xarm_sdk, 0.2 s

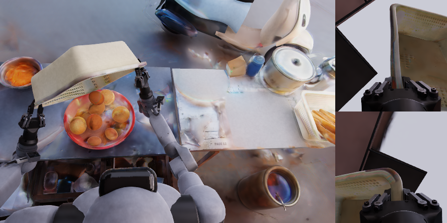R 632 -42 389, 30 25 92, 88 -44 -17, 24. L 469 354 320, 58 -33 74, 35 -72 -60, 24. Camera -6 0 1096, 47 -18 -86, -10 -98 16
right.set_servo_cartesian([632.0, -41.9, 388.5, -10.5, -20.6, -112.5])
right.set_gripper_position(227)
left.set_servo_cartesian([469.2, 354.1, 319.5, -39.0, -17.6, -140.4])
left.set_gripper_position(226)

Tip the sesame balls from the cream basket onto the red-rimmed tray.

right.set_servo_cartesian([625.8, -42.0, 386.1, -10.2, -20.3, -112.6])
right.set_gripper_position(0)
left.set_servo_cartesian([464.8, 353.3, 313.2, -39.0, -17.7, -140.7])
left.set_gripper_position(0)
